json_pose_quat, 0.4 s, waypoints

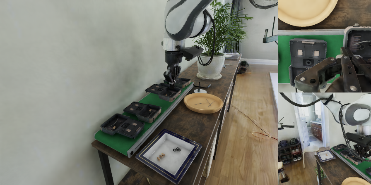R 643 -145 113, 2 -1 -100, 3 100 -1, 3. Camera 380 463 390, 55 -73 -42, -82 -57 -7
{"arm": {"position": [0.643, -0.145, 0.113], "rotation": [0.012, 0.017, 1.000, -0.004], "gripper": 0.003}}

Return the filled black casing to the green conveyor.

{"arm": {"position": [0.674, -0.151, 0.080], "rotation": [-0.002, 0.035, 0.999, 0.000], "gripper": 0.000}}
